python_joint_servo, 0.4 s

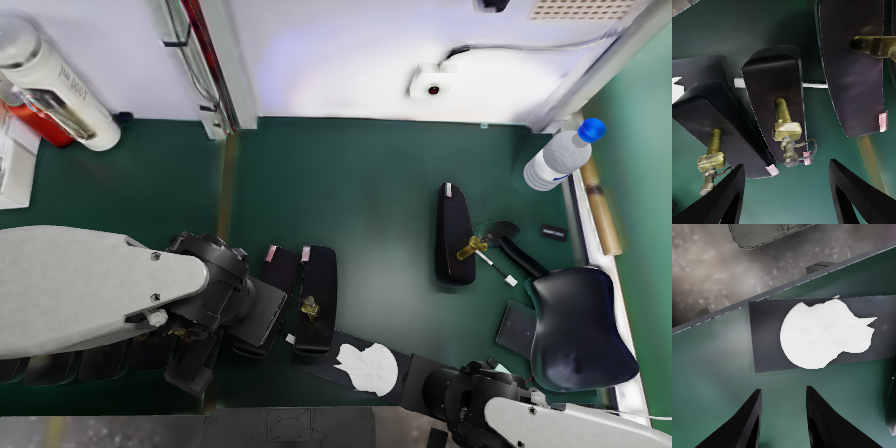R joints -31 -79 74 134 43 8 58, 283 -238 91, 7 17 -98, 34 92 18, 29. L joints 71 37 -95 -119 -26 -31 82, 388 0 173, 0 0 -100, 44 90 0, 55. Camera 328 -104 713, 31 -3 -95, -2 -100 3
right.servo_j([-0.545, -1.384, 1.290, 2.342, 0.746, 0.142, 1.007])
right.gripper.move(0.029)
left.servo_j([1.241, 0.640, -1.653, -2.078, -0.447, -0.548, 1.437])
left.gripper.move(0.055)

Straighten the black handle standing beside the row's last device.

right.gripper.move(0.030)
left.servo_j([1.178, 0.629, -1.672, -2.030, -0.542, -0.573, 1.393])
